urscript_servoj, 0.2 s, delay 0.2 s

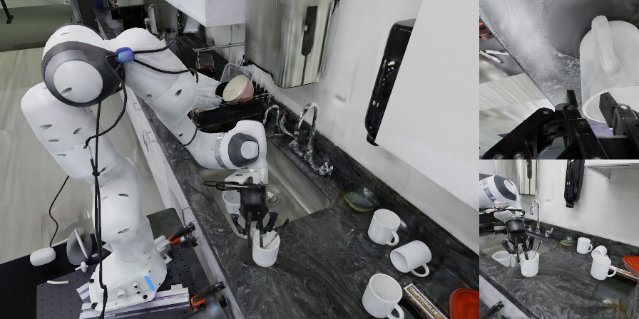R joints -8 -14 4 -159 -41 126 136, 312 -137 226, -22 -54 -82, 93 -37 -1, 26. Camera 17 -608 949, 36 71 -61, 89 -45 1
servoj([-0.1446, -0.2401, 0.0663, -2.7689, -0.7176, 2.1918, 2.3687])
rq_move(177)

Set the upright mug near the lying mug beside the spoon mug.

servoj([-0.1638, -0.2539, 0.0826, -2.7853, -0.7341, 2.1971, 2.3728])
rq_move(146)
